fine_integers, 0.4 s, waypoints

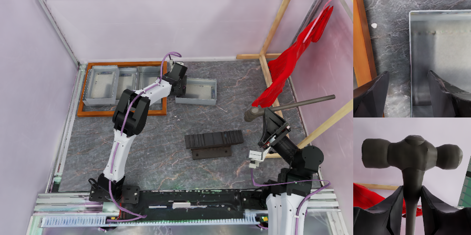R 224 -235 329, 74 67 10, -26 14 96, 25. L 515 82 26, 62 -2 -78, -5 -100 0, 54. Camera -165 30 998, 48 4 -88, 5 -100 -2
22427,-23512,32946,4638,16349,15978,2532,51456,8236,2641,29534,-687,10362,5429

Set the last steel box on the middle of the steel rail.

22387,-23530,33222,4562,16299,15967,0,52067,8059,3276,29394,-614,10657,5464
